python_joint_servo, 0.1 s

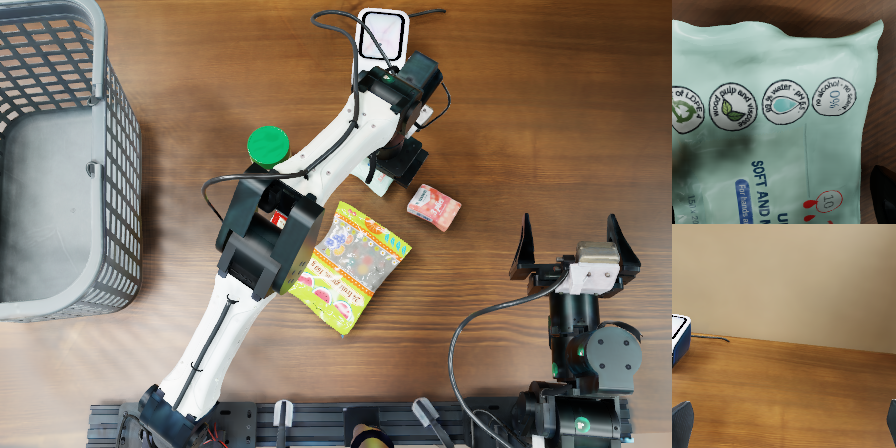R joints -4 0 0 0 0 -9, 244 -272 200, 100 -8 1, -8 -98 17, 101. L joints -36 146 127 -66 -3 1, 419 -48 18, 10 -3 -99, -62 -79 -4, 89. Camera 30 29 904, 30 0 -95, -2 -100 -1
right.servo_j([-0.077, 0.007, 0.007, 0.004, -0.004, -0.161])
right.gripper.move(0.101)
left.servo_j([-0.627, 2.551, 2.213, -1.150, -0.049, 0.009])
left.gripper.move(0.089)

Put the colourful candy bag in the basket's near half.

left.servo_j([-0.628, 2.539, 2.232, -1.173, -0.054, 0.009])
